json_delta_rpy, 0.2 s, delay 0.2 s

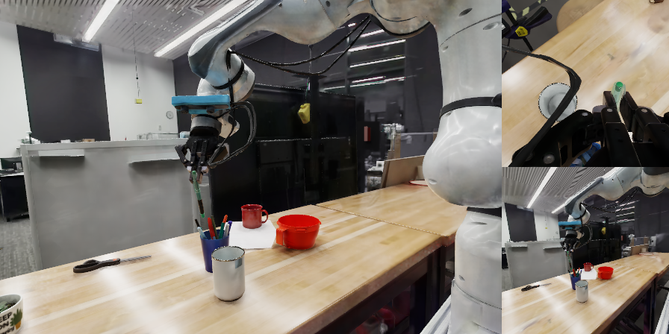R 478 255 266, -38 43 -82, 72 69 2, 13. Camera -39 506 337, 78 -62 -9, -63 -78 -3

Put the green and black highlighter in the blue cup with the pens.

{"arm": {"position": {"x": 1.5, "y": -7.3, "z": -1.0}, "rotation": {"roll": 1.1, "pitch": 1.1, "yaw": -0.2}, "grip": 0.00}}
